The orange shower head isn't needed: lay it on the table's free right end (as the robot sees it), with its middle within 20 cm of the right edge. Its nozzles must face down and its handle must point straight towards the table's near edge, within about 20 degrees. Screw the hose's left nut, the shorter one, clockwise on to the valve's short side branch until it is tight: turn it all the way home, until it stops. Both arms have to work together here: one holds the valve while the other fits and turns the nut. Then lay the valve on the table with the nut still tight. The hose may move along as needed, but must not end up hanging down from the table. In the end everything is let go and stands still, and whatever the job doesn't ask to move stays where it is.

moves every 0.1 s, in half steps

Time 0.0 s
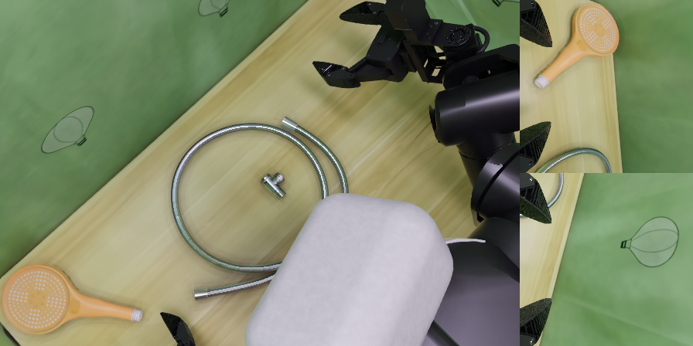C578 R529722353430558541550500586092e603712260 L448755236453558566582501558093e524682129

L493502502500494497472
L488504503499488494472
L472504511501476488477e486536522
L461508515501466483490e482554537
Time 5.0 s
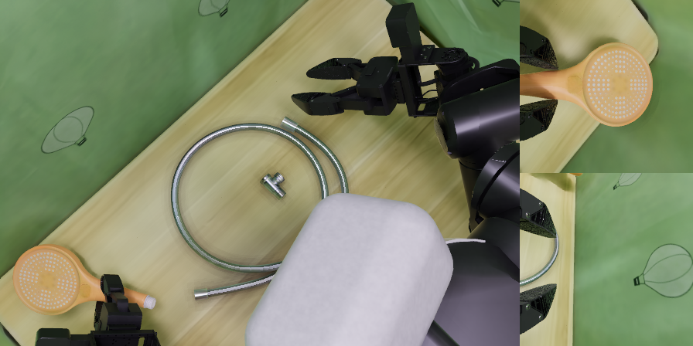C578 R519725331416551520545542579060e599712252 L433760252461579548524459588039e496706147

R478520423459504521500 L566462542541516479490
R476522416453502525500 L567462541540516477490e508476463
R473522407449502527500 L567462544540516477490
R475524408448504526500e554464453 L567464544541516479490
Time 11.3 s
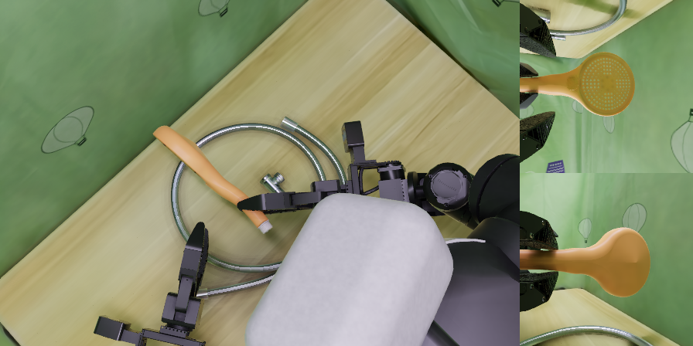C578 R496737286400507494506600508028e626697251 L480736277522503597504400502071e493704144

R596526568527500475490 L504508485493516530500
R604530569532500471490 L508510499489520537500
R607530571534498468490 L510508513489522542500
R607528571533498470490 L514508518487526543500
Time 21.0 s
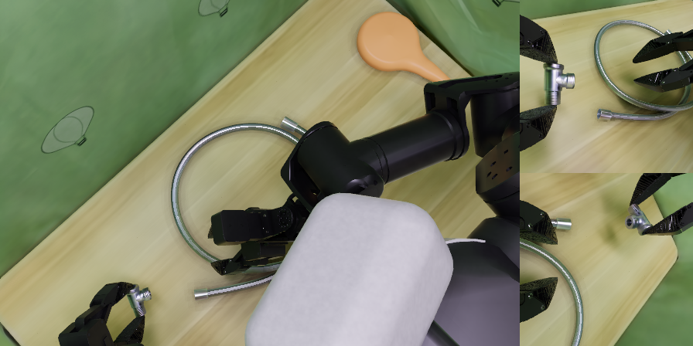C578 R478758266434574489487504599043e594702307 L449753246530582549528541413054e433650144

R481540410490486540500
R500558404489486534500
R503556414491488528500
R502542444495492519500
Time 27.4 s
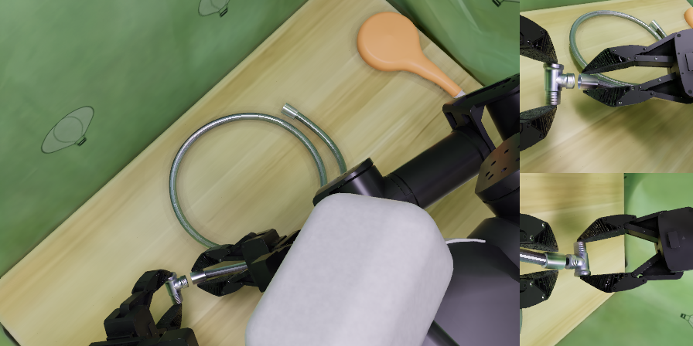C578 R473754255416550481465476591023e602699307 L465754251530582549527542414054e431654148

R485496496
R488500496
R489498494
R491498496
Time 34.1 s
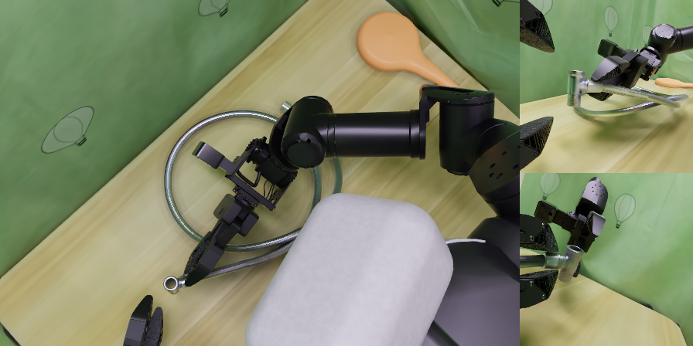C578 R470753252440513421475591534023e582706303 L456750247521524595502597475082e435659145

R500506493537500511490 L416462449
R500508493543500513490 L422460451
R501512488545500514490 L442468464
R502516484545500514490 L458478476
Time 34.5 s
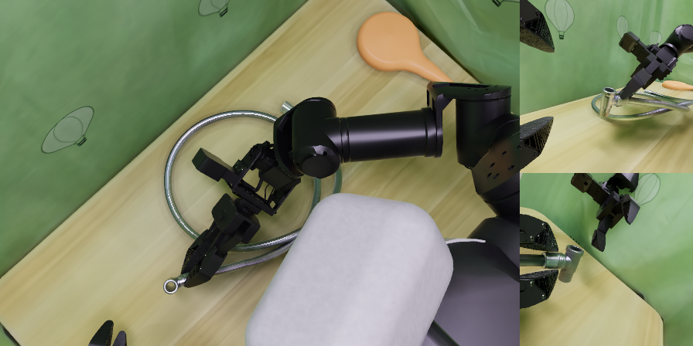C578 R469756253436532430468572562023e588704304 L443744238520524595502597475082e437652139

R502522481545498514490 L482488491
R502522481544498515490e521506483 L491496498
R500524480544498515490e520508480
R500524480545500514490
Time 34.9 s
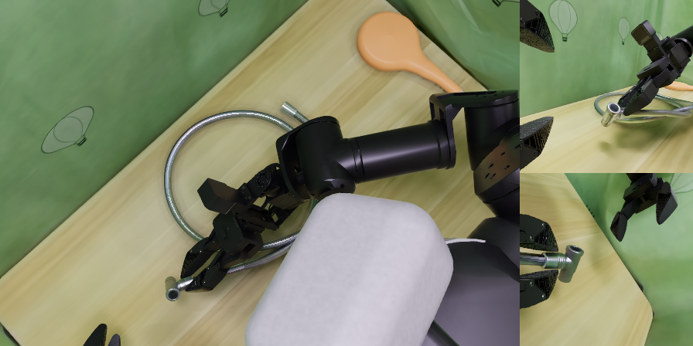C578 R468762251432548444462542582023e592705302 L441743237520524595501597475082e438651138

R500522480545498514490
R501522478542496514490
R500524480544498515490
R499526479545498514490
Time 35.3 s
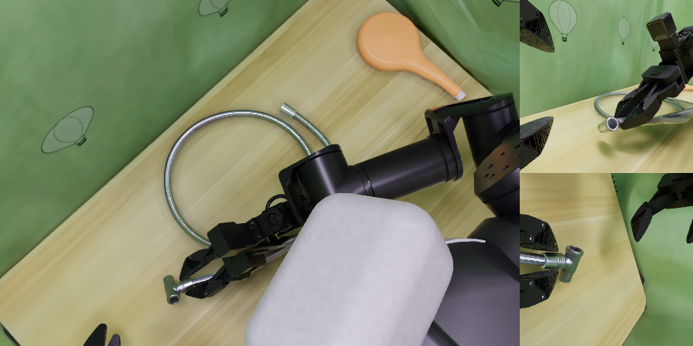C578 R467768251426556463459507591023e593706300 L441743237520524595501597475082e438651138

R501524473539496512490
R500520477534496511490
R499520484526498509490e497512478
R498518486516498505490e499510479
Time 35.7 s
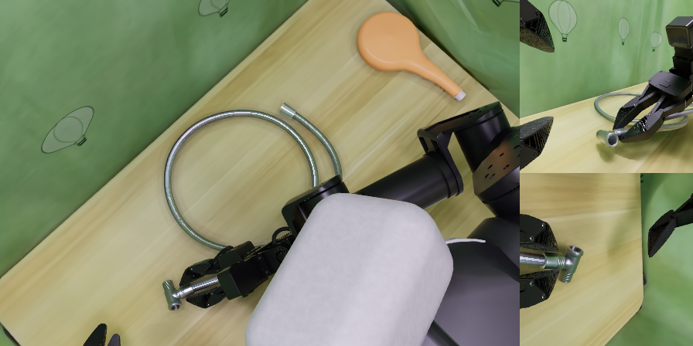C578 R466772248423558475458483589023e592708297 L441743237520524595501597475082e438651138

R501520488506498502490
R502516491
R504512495
R502506494
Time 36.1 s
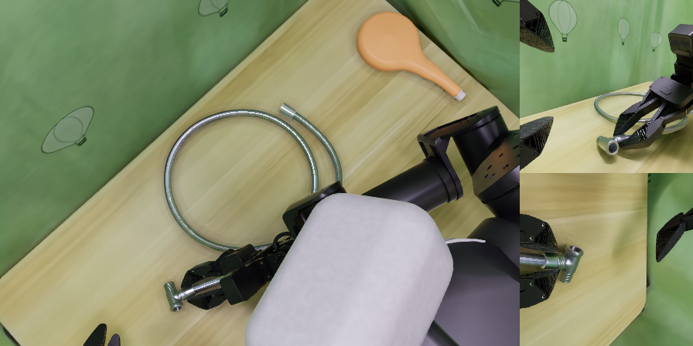C578 R467775248422558476458481589023e592708296 L441743237520524595501597475082e438651138

R500502493
R500500493
R500500493
R500500493
R501500496
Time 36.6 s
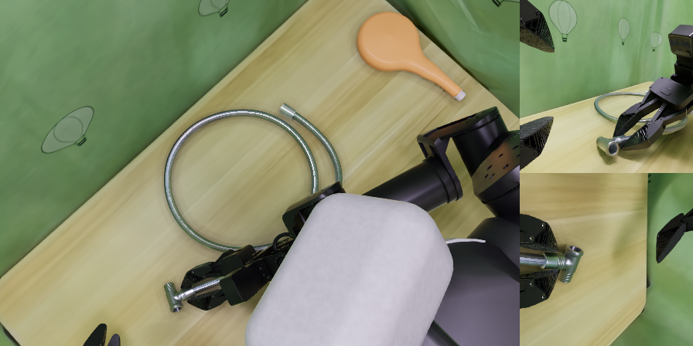C578 R467775248422558476458481589023e592708296 L441743237520524595501597475082e438651138

hold
hold
R501500498500500500519
R501500498500500500519
R500500500500500500517
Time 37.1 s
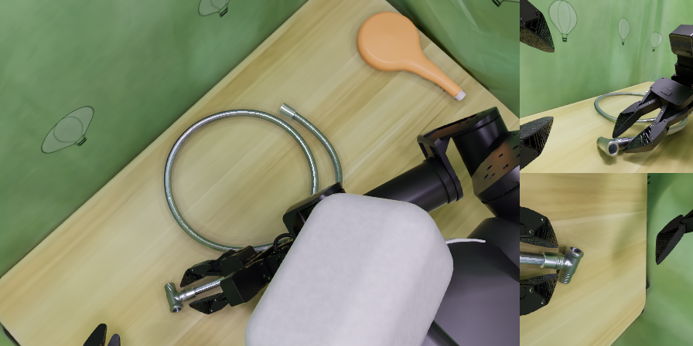C578 R467775247422558475458481589036e592708296 L441743237520524595501597475082e438651138

R500500500500500500508
hold
hold
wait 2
R500494500498500499500
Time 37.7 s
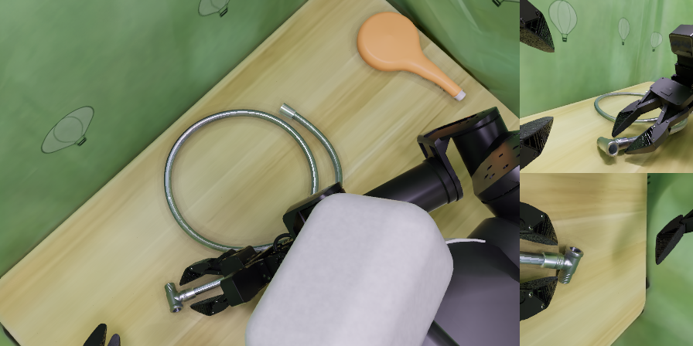C578 R467775247422558475458482589041e592708296 L441743237520524595501597475082e438651138

R501486498495500496500
R502472507486502495500
R502460517480502493500
R501452541476502489500
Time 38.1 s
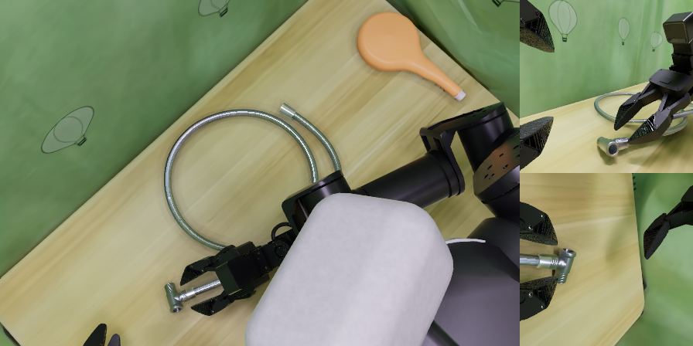C578 R468769247426559468457495590041e593707298 L441743237520524595501597475082e438651138

R500444560468500489500
R495446582470502490500
R496456585474502491500
R497470563483502492500
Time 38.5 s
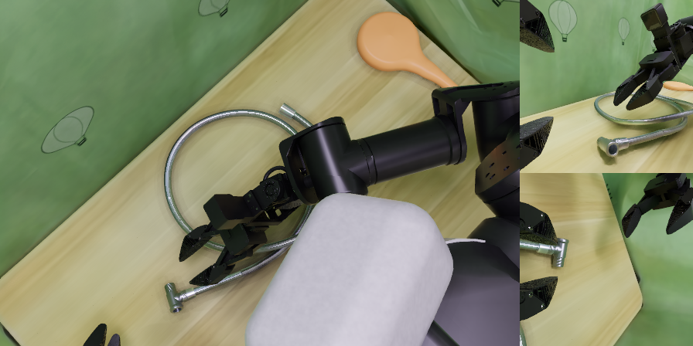C578 R468759259431556455457519588041e595703305 L441743237520524595501597475082e438651138

R496482548489504494500e501494508
R499490522494502498500e501500498
R500500510
hold
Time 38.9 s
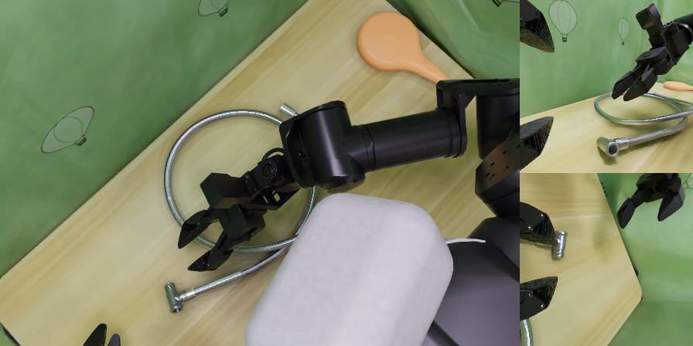C578 R468757263431555453458522588041e595702306 L441743237520524595501597475082e438651138

hold
hold
hold
hold
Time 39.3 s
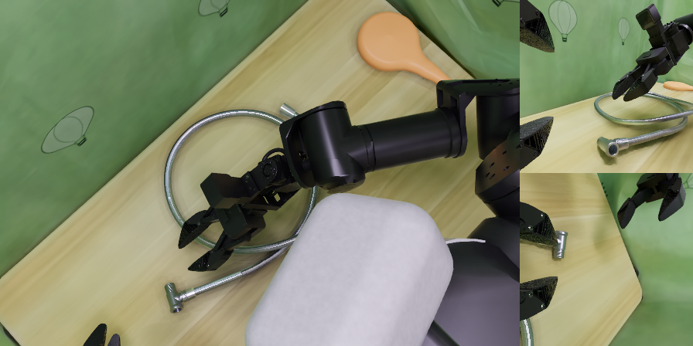C578 R468757263431555453458522588041e595702306 L441743237520524595501597475082e438651138

hold
hold
hold
hold
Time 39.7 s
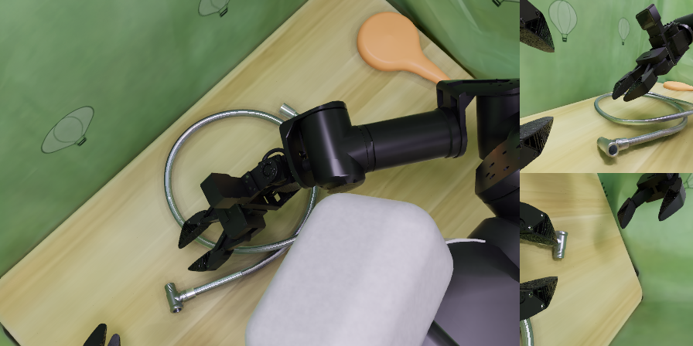C578 R468758263431555453459523588041e595702306 L441743237520524595501597475082e438651138

hold
hold
hold
hold
